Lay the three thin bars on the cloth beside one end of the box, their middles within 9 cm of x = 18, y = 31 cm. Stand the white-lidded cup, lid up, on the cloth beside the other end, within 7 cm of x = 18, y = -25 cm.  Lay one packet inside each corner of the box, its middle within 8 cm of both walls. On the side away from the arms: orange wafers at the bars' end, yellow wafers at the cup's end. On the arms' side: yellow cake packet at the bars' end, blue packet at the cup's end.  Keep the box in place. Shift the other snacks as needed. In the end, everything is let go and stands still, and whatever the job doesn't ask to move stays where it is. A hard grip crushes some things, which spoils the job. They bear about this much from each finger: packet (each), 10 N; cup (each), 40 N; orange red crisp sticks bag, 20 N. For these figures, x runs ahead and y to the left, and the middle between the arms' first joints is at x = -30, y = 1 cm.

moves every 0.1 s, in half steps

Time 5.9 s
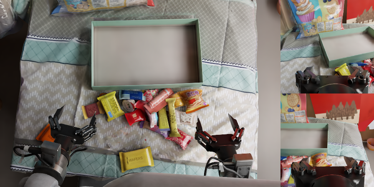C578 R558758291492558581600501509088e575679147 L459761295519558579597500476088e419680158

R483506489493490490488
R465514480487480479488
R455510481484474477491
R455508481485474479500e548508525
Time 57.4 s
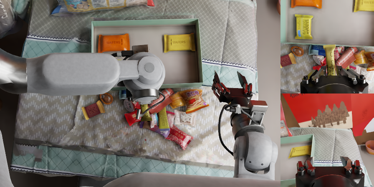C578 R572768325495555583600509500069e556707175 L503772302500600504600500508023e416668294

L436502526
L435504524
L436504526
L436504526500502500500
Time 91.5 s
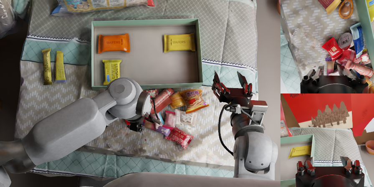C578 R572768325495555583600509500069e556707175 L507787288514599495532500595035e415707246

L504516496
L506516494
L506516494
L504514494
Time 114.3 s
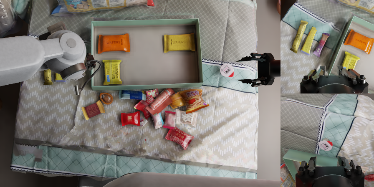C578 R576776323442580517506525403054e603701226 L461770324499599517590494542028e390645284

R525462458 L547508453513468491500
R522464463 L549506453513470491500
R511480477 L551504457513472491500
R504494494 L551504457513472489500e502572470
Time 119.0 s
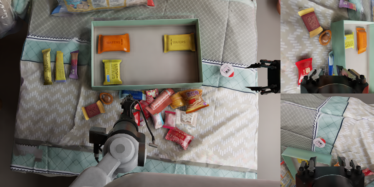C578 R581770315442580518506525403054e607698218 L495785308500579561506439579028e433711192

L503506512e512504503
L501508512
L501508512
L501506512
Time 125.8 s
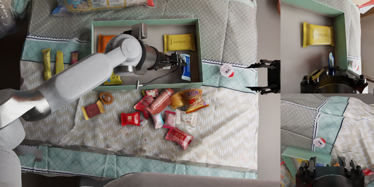C578 R581770315442580518506525403054e607698218 L540786333563576515577436499011e424697273

L502512502
L504506500e501488516
Le497488514
L498500504
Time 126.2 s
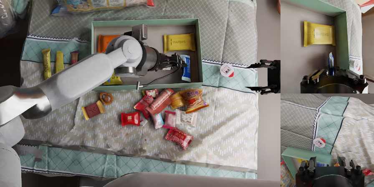C578 R581770315442580518506525403054e607698218 L540788332563576515577436499011e425696275

L500498504
hold
hold
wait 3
L500500500500502500516
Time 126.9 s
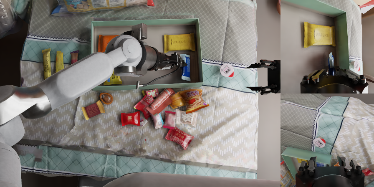C578 R581770315442580518506525403054e607698218 L540788333563576515577436498014e424696275

L500498500500502500516
L482494497502500500511
L465490492e462478504
L445474489e440468504
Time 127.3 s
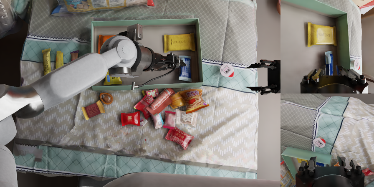C578 R581770315442580518506525403054e607698218 L536786332564576515577436498026e419693275

L441452490
L441436490
L443428484
L443444480
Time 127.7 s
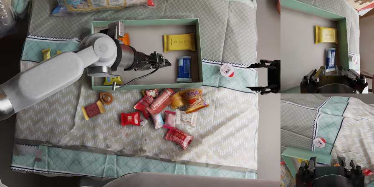C578 R581770315442580518506525403054e607698218 L523774329563576515577436498026e405686273

L444462475e439458484
L458482477e455464493
L461488480
L465488480
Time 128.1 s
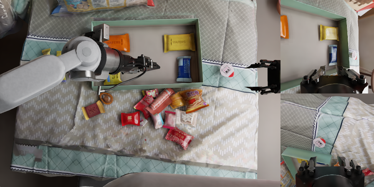C578 R581770315442580518506525403054e607698218 L514770325564576516577436498026e396680270

L463492482
L477496481
L481496485
L483496487e484476503
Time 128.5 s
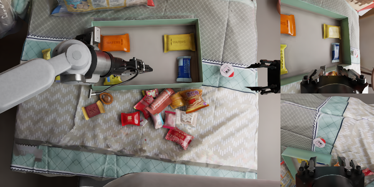C578 R581770315442580518506525403054e607698218 L509768323564576515577436498026e391677267

L483498489e486474507
L484498493
L486498493
L486496493
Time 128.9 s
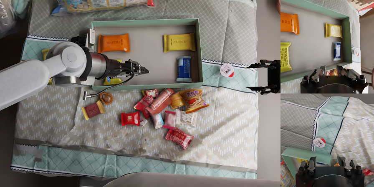C578 R581770315442580518506525403054e607698218 L506768321564576515577436498026e389674268

L485496491
L490500493
L496502494e498490506
L498504496e500492506
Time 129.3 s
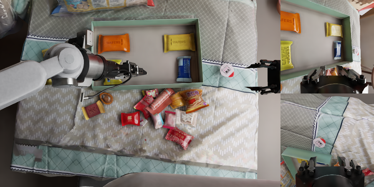C578 R581770315442580518506525403054e607698218 L505767320564576515577436498026e388673267

L498500500
hold
hold
hold
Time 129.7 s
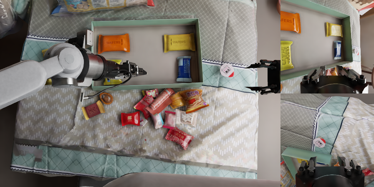C578 R581770315442580518506525403054e607698218 L505767320564576515577436498026e388672268

hold
hold
hold
hold
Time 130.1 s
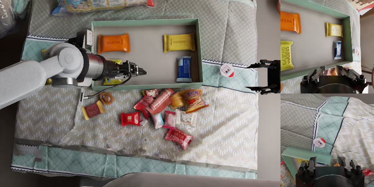C578 R581770315442580518506525403054e607698218 L505767320564576515577436498026e388672267

hold
hold
hold
hold
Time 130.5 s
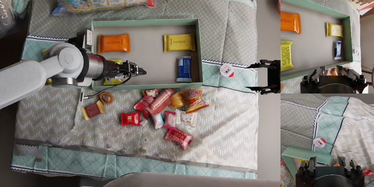C578 R581770315442580518506525403054e607698218 L505767320564576515577436498026e388672268

done
